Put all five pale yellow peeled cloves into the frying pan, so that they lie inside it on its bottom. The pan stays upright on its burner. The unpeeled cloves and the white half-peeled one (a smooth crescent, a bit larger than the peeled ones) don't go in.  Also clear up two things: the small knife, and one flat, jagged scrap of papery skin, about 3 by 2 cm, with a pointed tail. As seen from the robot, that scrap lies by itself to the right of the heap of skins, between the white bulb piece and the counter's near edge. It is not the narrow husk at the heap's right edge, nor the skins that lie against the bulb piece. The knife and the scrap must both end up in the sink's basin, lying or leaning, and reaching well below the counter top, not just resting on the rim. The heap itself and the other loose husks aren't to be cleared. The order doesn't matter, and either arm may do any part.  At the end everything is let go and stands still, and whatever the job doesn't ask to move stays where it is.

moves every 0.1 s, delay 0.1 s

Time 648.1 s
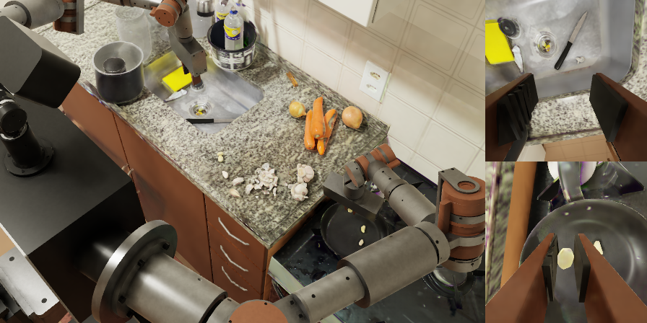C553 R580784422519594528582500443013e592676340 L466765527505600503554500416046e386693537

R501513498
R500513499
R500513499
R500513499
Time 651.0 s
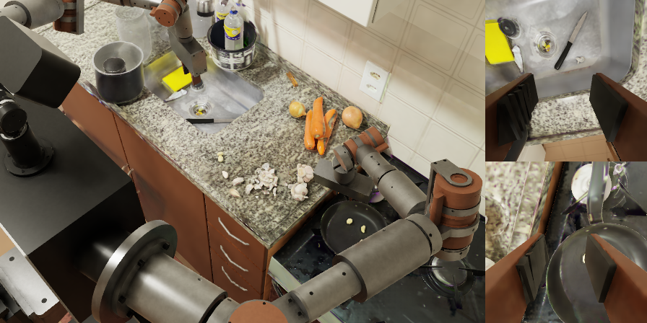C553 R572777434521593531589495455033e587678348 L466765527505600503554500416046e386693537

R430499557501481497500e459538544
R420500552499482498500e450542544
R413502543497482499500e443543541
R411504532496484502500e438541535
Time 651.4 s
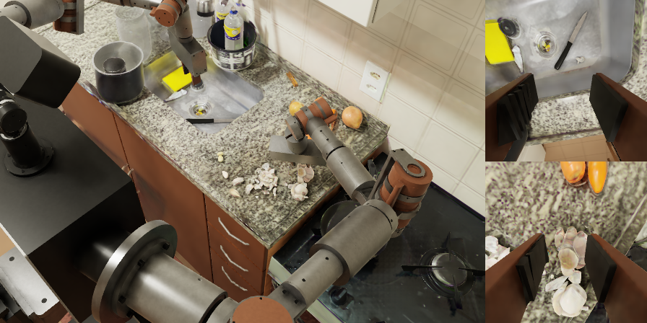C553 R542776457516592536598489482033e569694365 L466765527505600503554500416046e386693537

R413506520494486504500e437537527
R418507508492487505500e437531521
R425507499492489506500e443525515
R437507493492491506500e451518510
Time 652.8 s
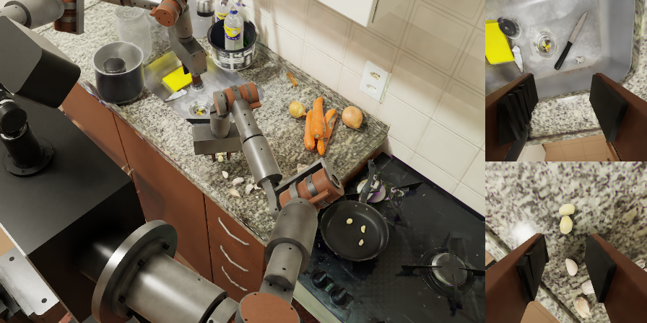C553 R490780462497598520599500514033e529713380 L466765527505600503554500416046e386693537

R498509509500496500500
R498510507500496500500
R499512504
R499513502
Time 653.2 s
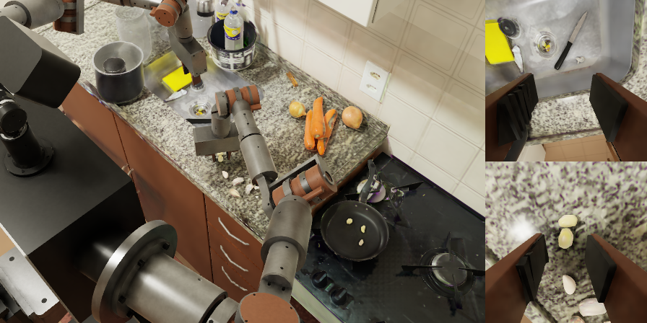C553 R490785466496598520598500520033e525712381 L466765527505600503554500416046e386693537

R499511501
R500508500
R500505499
R500504499
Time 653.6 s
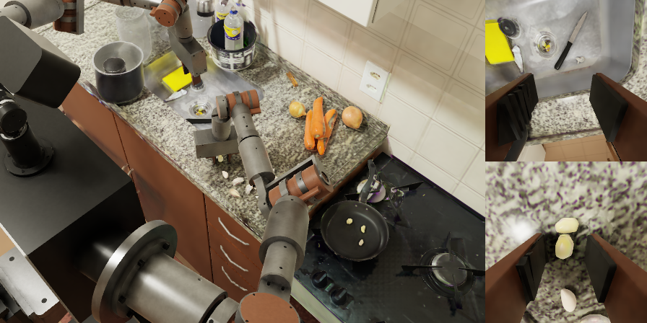C553 R490788466496598520598500520033e524713381 L466765527505600503554500416046e386693537

R500502500500499500475
R500500500500499500475
R500500500500500500494
R500500500500500500495
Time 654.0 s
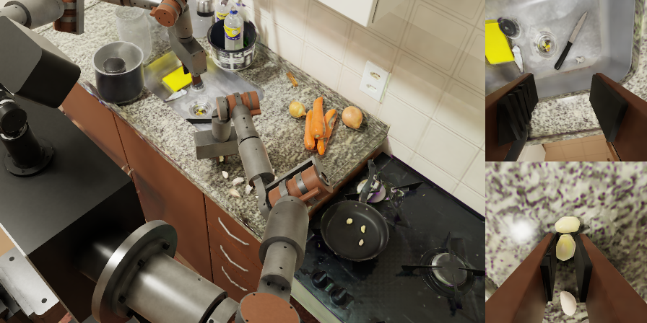C553 R490789466496598520598499521014e524713381 L466765527505600503554500416046e386693537

R500500500500500500495
R500500500500500500495
R500494500500500500504
R500489500
R500487500
R500486500
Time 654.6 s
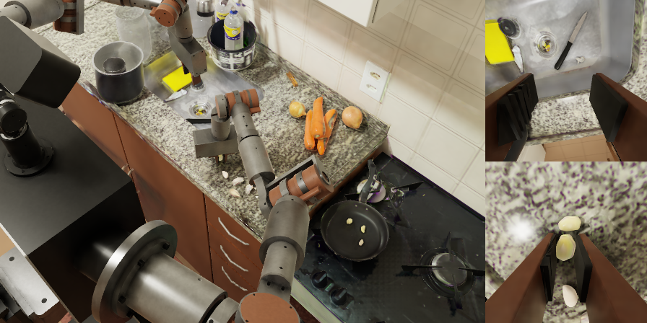C553 R489786466496598520598500521014e524712381 L466765527505600503554500416046e386693537

R501486500
R502487500
R503487498
R504487497
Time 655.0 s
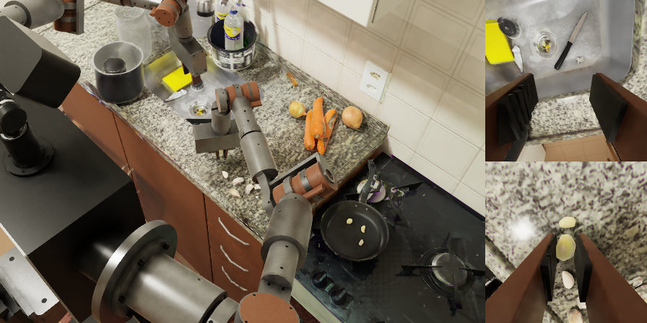C553 R490781466496598520598500521014e526711381 L466765527505600503554500416046e386693537

R503493499
R501498500
hold
hold
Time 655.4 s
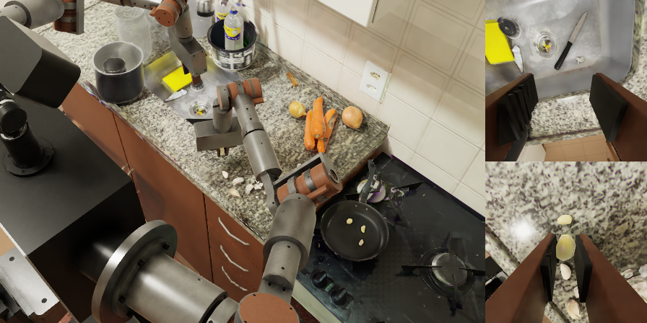C553 R491778465496598520598500521014e528711381 L466765527505600503554500416046e386693537

hold
R504499502501501500500e502499500
R516497505503504498500e512497498
R533495507505507496500e524495496
R548492508508509495500e536492492
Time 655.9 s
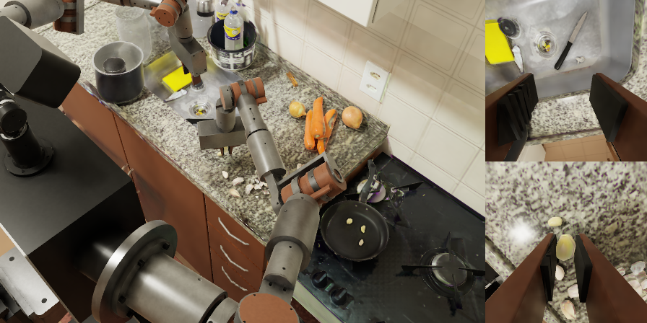C553 R495777466499597523599498516014e533710380 L466765527505600503554500416046e386693537

R559491505510511494500e547489488
R566491498510511493500e553484483
R570493490509512494500e557479478
R573496479508513496500e559476472
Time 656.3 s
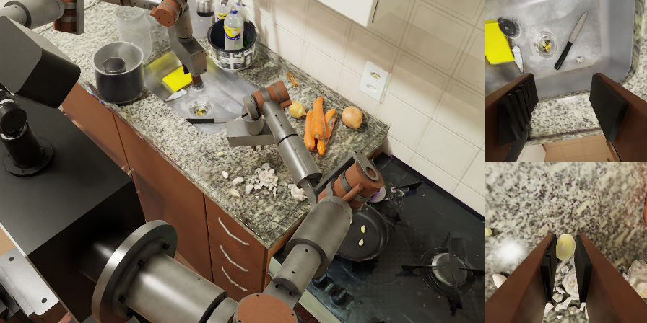C553 R520774467511592537599489498014e552704374 L466765527505600503554500416046e386693537

R572500466506513498500e560472465
R569505453504514500500e557469459
R565509442502515502500e552468455
R558512433499515503500e545469452
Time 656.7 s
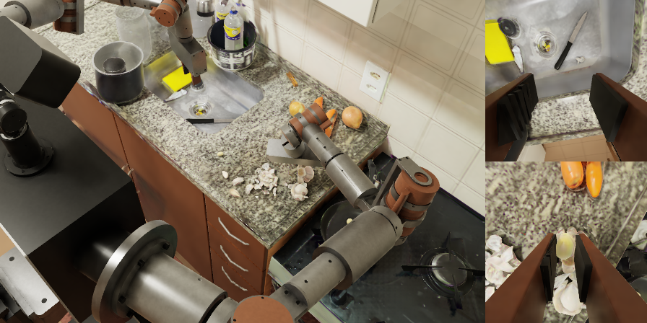C553 R549775451520589541596489476014e577692359 L466765527505600503554500416046e386693537

R550513428498516505500e538470452
R540512427497516506500e531472453
R531511431496514506500e524477457
R522509441497513506500e518482463
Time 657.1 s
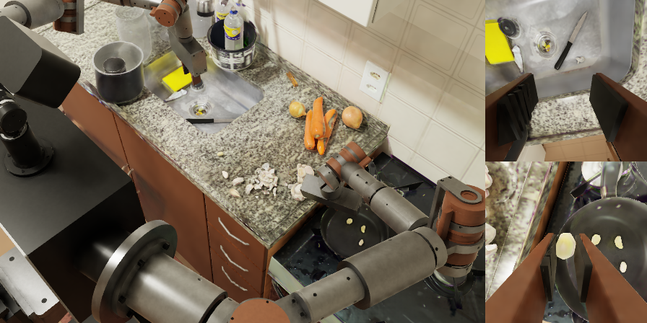C553 R568781420521592533589496454014e592680339 L466765527505600503554500416046e386693537

R514506455498510504500e511487473
R508503474499506502500e506492484
R503501491e502497495
hold
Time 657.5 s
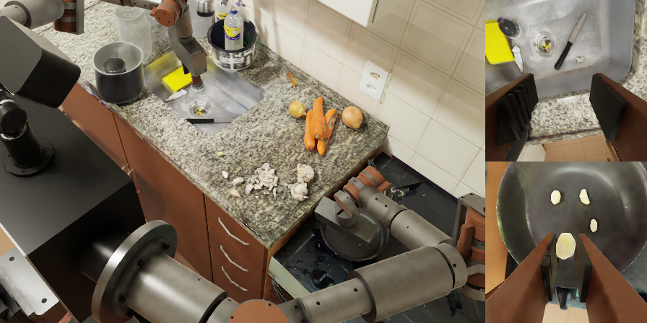C553 R573783404520594528582500443014e597675329 L466765527505600503554500416046e386693537

hold
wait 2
R502505498
R503511497
R503513496
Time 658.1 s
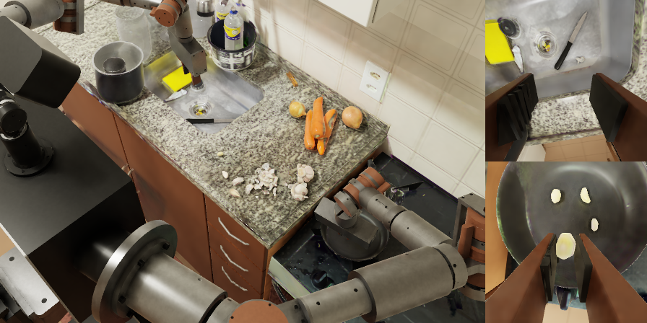C553 R573784404520594528582500443014e597676329 L466765527505600503554500416046e386693537

R502513497
R501514498
R500514499
R500514499
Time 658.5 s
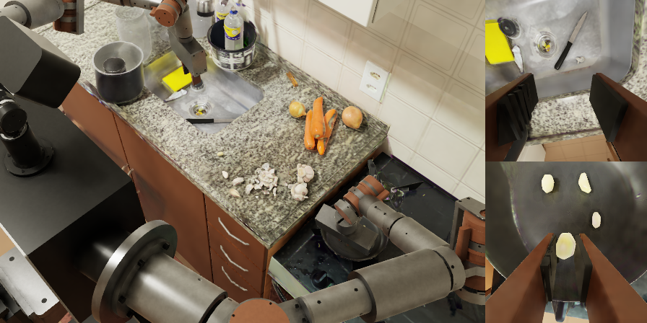C553 R574790403520594528582500443014e597679329 L466765527505600503554500416046e386693537

R500514499
R500509499500499500514
R500504500500499500510
R500495500
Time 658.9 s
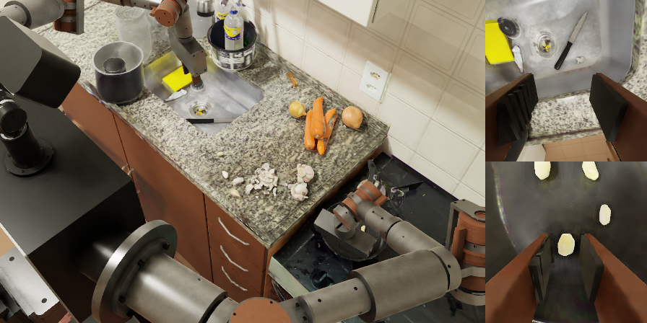C553 R574794402519594528582500443024e597681329 L466765527505600503554500416046e386693537

R500489499
R500487501
R500487501
R500486501
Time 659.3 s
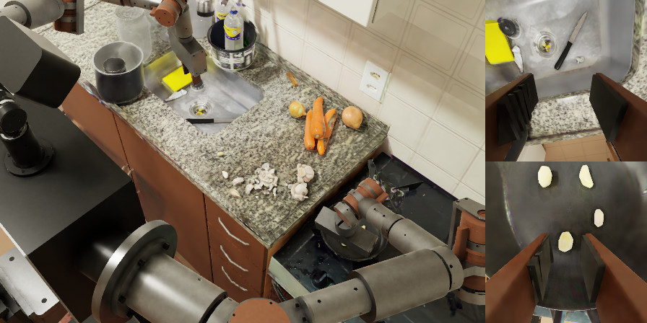C553 R574791402520594528582500443025e597679329 L466765527505600503554500416046e386693537

R500486501
R499487502500500500504
R499487502
R498487503500500500508
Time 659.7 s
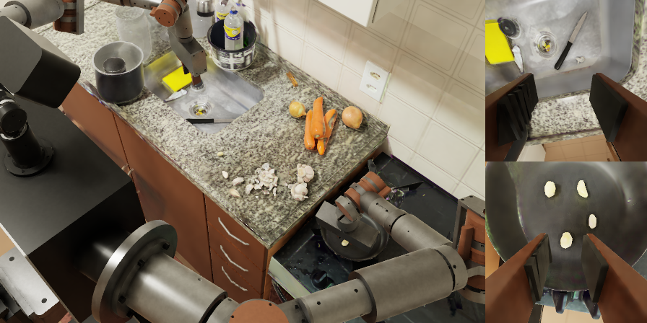C553 R574785403520594528582500443028e597676328 L466765527505600503554500416046e386693537

R497487504500500500506
R498493503
R499498501
hold
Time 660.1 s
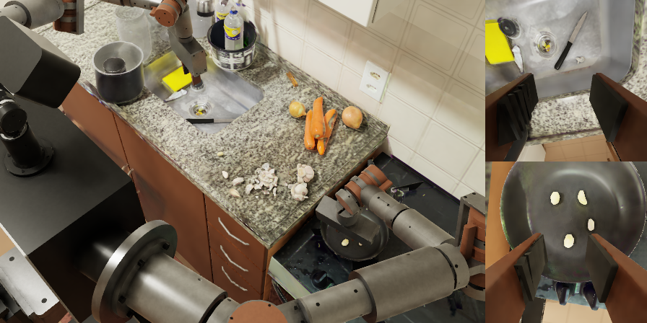C553 R573781403520594528582500443035e597674328 L466765527505600503554500416046e386693537

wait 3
R499499508501499499500e498502505
R494497529502495497500e493509518
R484493554504490495500e486517533
R471491574506487494500e477525546
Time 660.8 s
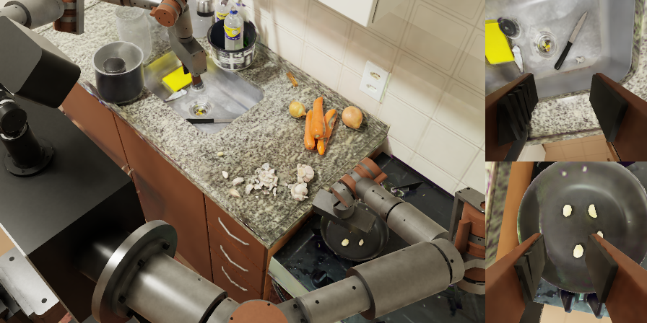C553 R571779413521593531585498448035e595677334 L466765527505600503554500416046e386693537

R456489586506486493500e466533555
R441488588505487494500e455539560
R427490583504488497500e444541558
R418493571502489500500e435542553
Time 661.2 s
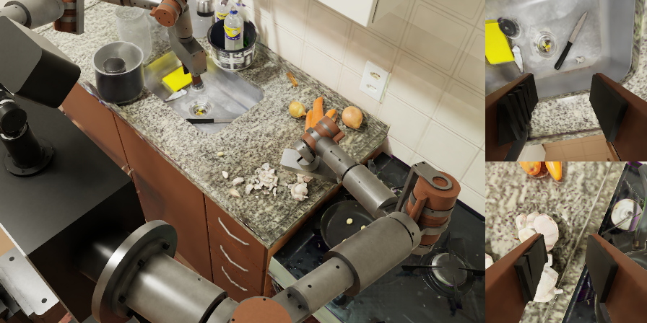C553 R548773454523587544594492468035e575692359 L466765527505600503554500416046e386693537

R412499554498491502500e428540546
R411506536494492505500e424536537
R412511519491493507500e425530528
R418513505490494507500e430522520
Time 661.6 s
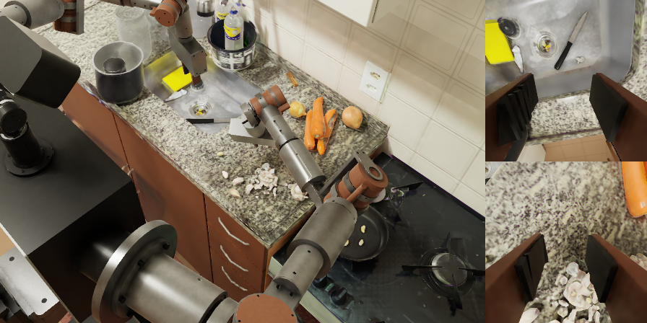C553 R512775471513591540598494481035e546707376 L466765527505600503554500416046e386693537

R429513496490494507500e441516512
R444511491492495506500e455510507
R465507493495497504500e474505503
R487503497e490501502
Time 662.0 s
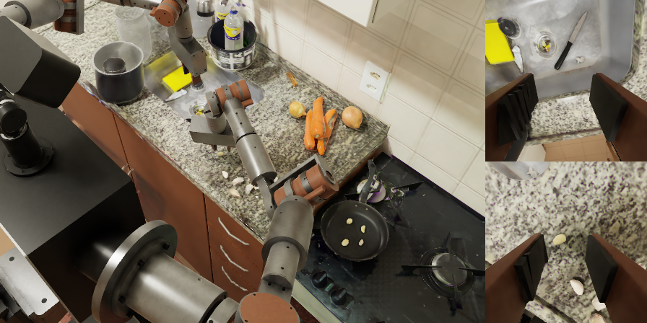C553 R490778470504595530599500488035e527713380 L466765527505600503554500416046e386693537

R498500499
hold
hold
hold
